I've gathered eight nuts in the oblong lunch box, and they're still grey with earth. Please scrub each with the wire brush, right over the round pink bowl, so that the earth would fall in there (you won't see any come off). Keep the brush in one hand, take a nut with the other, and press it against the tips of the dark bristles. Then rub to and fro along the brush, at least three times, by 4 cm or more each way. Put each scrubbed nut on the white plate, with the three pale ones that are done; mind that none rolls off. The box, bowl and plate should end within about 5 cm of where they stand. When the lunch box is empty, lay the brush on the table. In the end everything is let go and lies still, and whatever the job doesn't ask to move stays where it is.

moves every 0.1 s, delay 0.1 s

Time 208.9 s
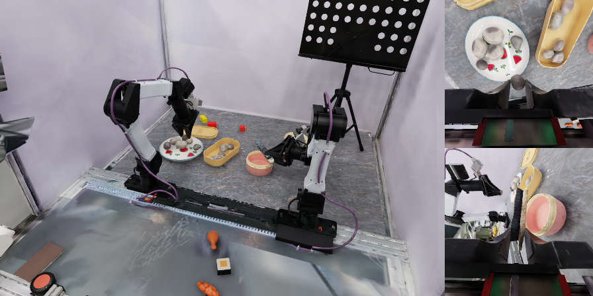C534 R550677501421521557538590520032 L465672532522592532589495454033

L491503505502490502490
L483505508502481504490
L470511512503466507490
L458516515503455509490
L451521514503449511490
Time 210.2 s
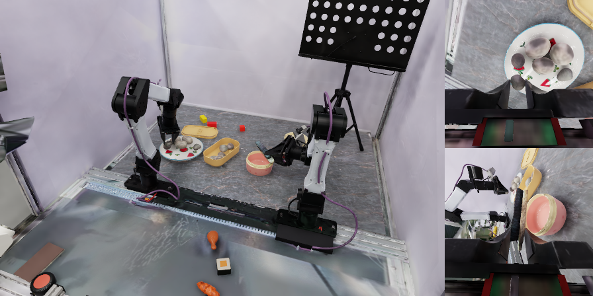C534 R550677501421521557538590520032 L441688540478592534594510533033

L495532496499497501490
L495525495499498502490
L496519495498498502490
L497513495
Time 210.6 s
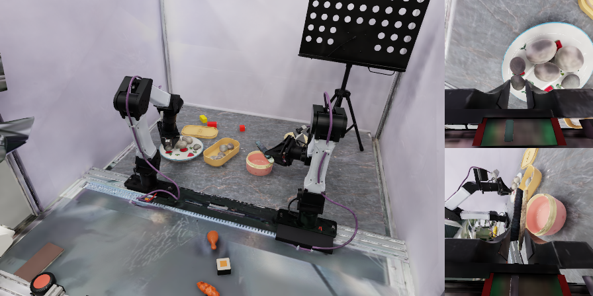C534 R550677501421521557538590520032 L441693540478591534593510534033

L497511495
L497512494498498502490
L497512494498498502490
L497511494498498502490
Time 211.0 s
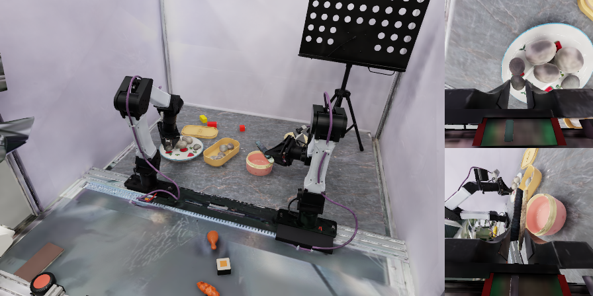C534 R550677501421521557538590520032 L441694540478591534593510534033

L497507495
L498502498
L498500500
L498499500
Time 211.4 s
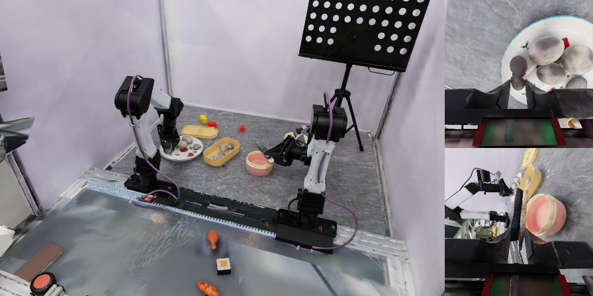C534 R550677501421521557538590520032 L440696539477592532593511536033

L498499500
hold
hold
hold
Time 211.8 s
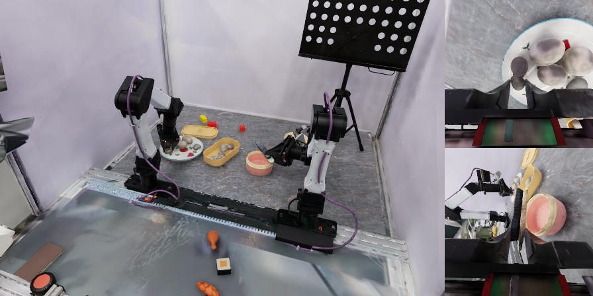C534 R550677501421521557538590520032 L440696539476591533592512536033

hold
L500499499500501500514
L500499499500501500508
L500499499500501500507
L500498498
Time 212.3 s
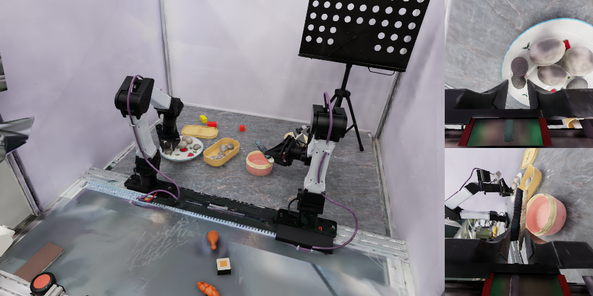C534 R550677501421521557538590520032 L440696539476591533592512536041

L500487494497500500500
L499476490495500501500
L501457486492493499500
L504441486490485497500
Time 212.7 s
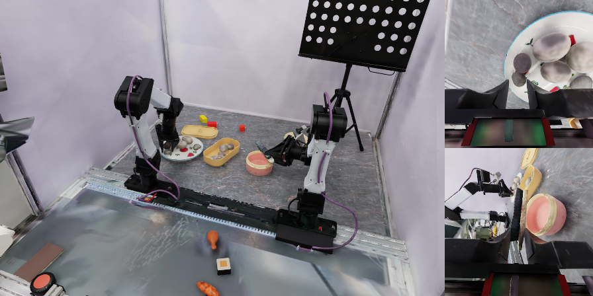C534 R550677501421521557538590520032 L439693537474593528592515536041

L525444486491472495500
L544456480490462493500
L564482475488461492515
L573501474486463491515
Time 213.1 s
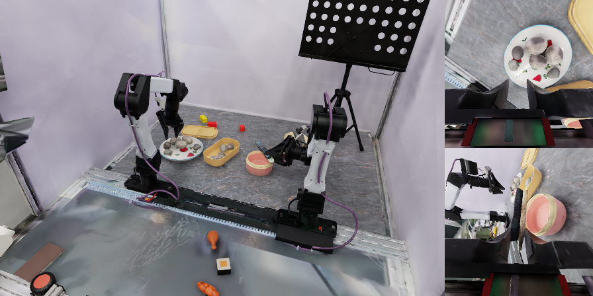C534 R550677501421521557538590520032 L450677537474594520582510557044

L576510475487464491511
L578509478488465491500
L579507483490466490500
L578506486491468490500
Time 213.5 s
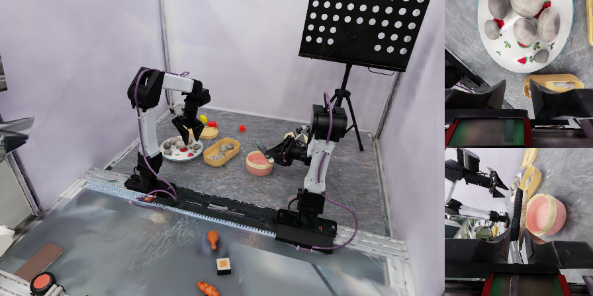C534 R550677501421521557538590520032 L476682532479598503563511577055

L563506491494477493500
L549505496496486495500
L528502498497492497500
L516499499497494498500
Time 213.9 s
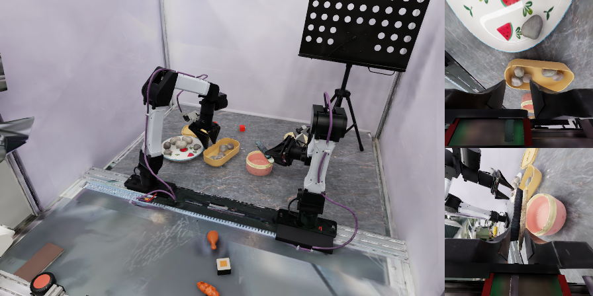C534 R550677501421521557538590520032 L489685530482598499554511584055

L509497498497496498500
L508497498497497498500
L507497498497498498500
L507497498497498498500
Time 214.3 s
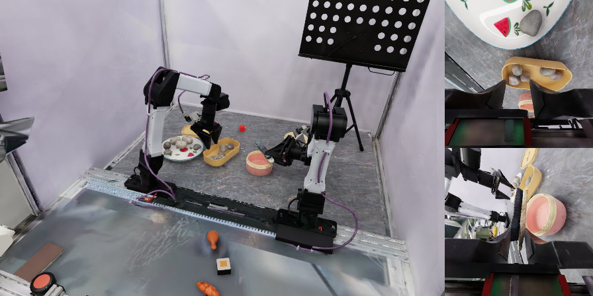C534 R550677501421521557538590520032 L490684531483599499552510585055

L505498497497498499500
L502499496497499500500
L499500496
L498500496
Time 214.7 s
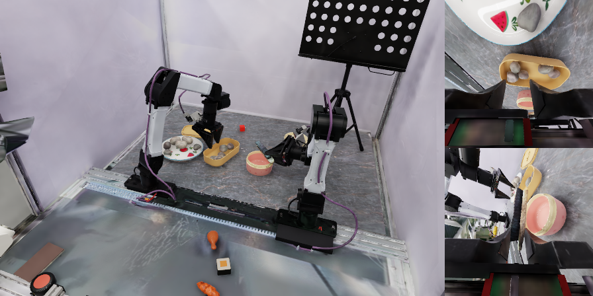C534 R550677501421521557538590520032 L491684530484599496550511586055

L498500498
hold
hold
hold
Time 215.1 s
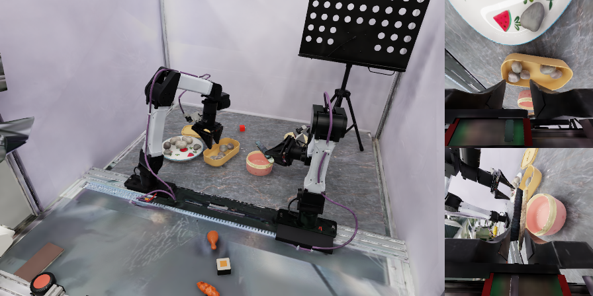C534 R550677501421521557538590520032 L491684530484599496550512586055

hold
L502509500501500499490
L504517500502500498490
L503525499502500498493
L500531497
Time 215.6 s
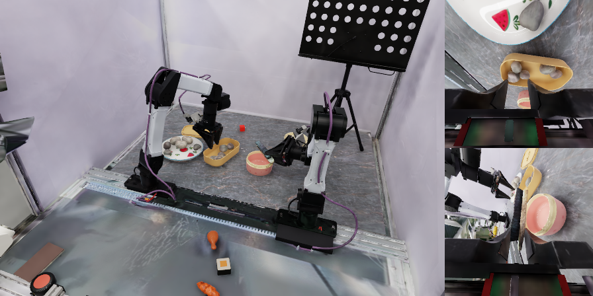C534 R550677501421521557538590520032 L492686530485599496551511585045

L500531498
L500531500
L500530498501500499500
L497530496500500500500
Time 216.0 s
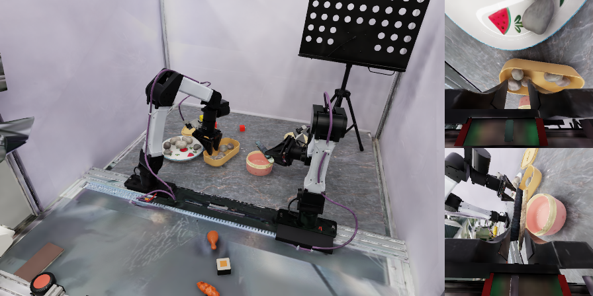C534 R550677501421521557538590520032 L491694528484599496551512585045

L498522497
L499515499
L500509500
L500507500
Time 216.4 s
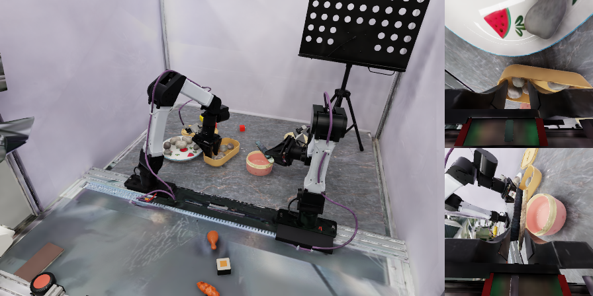C534 R550677501421521557538590520032 L490698528484599496551512585045

L498507499
L498507498
L498505498
L499503499
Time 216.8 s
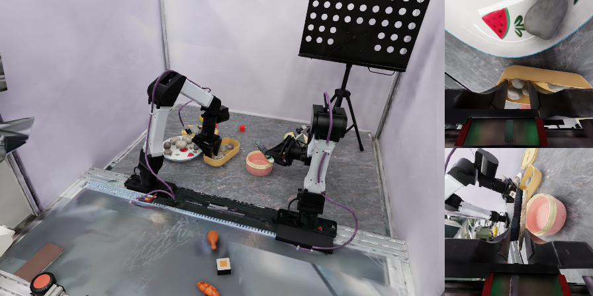C534 R550677501421521557538590520032 L490699528484599496551512585045

hold
hold
hold
hold
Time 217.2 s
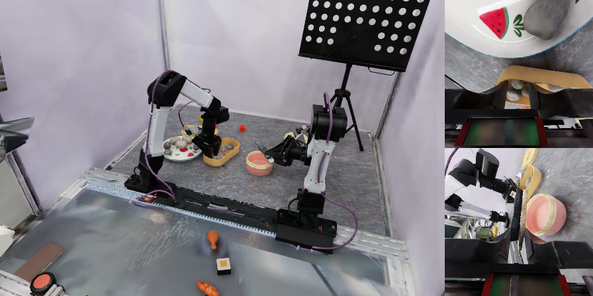C534 R550677501421521557538590520032 L490699527485599496551511585045

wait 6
L499499500500500501460
L499499500500500501460
L499499500500500501467
L500499501500500500470
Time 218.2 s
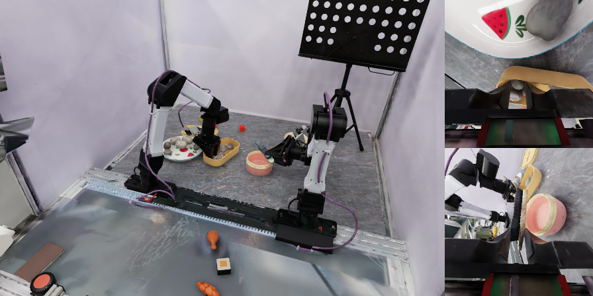C534 R550677501421521557538590520032 L490699527484599496551512585031

L500499501500500500470
L500499501500500500470
L498486499499500502490
L495474497498500503490
L497459502501503502490
L502448508506506500490
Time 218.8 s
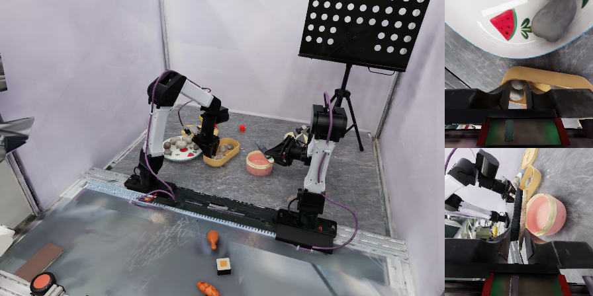C534 R550677501421521557538590520032 L488697526480598493550517585031

L507433520521518498490
L511422529535530496490
L522418530543536495490
L532419530547536494490
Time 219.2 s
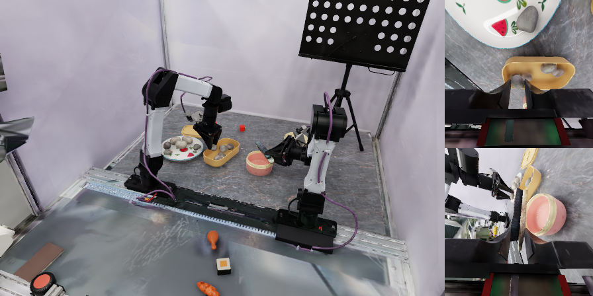C534 R550677501421521557538590520032 L491679530483597518567498574031

L553426528549534492490
L568433525549532490490
L581436519549531489490
L588433517549530487490
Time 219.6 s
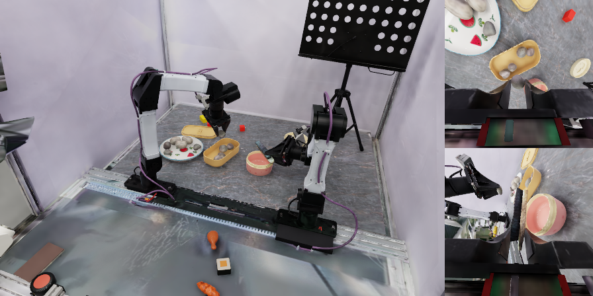C534 R550677501421521557538590520032 L506664530500583556588473539031

L588431512548530486490
L586431508547530487490
L580446501545531489490
L575462494544532492490
